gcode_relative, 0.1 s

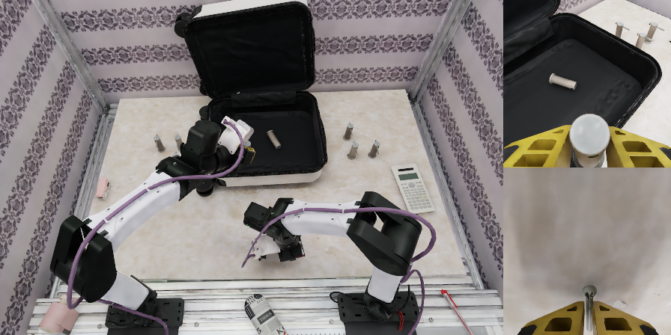R 157 -92 21, 7 -16 -98, 98 17 4, 3. L 360 22 232, 60 -62 -51, -72 -69 -1, 20. Camera -174 -15 977, 54 3 -84, -2 -100 -4

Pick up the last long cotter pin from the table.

T1 G91 G1 X1.1 Y1.8 Z4.0 A2.4 B-1.5 C-2.8 S0.0
T2 G91 G1 X-12.8 Y-0.7 Z-0.8 A-0.1 B0.0 C-2.8 S0.0
